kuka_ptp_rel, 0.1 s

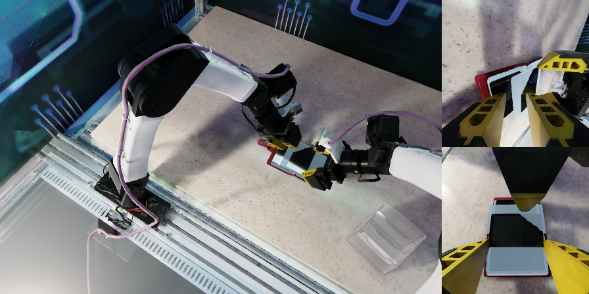R joints 23 114 65 -21 -41 -60, 324 -45 26, -3 70 -71, 100 3 -2, 84. L joints -27 114 67 -19 36 -35, 333 29 31, 2 -66 -75, 0 -75 66, 34. Camera -83 -10 705, 41 25 -87, 52 -85 0

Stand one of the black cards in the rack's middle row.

R: PTP_REL {A1 -0.07, A2 -0.03, A3 -0.06, A4 -0.01, A5 0.01, A6 -0.06}
R: GRIP(79.1)
L: PTP_REL {A1 0.03, A2 0.08, A3 0.07, A4 -0.05, A5 0.05, A6 -0.02}
L: GRIP(34.2)
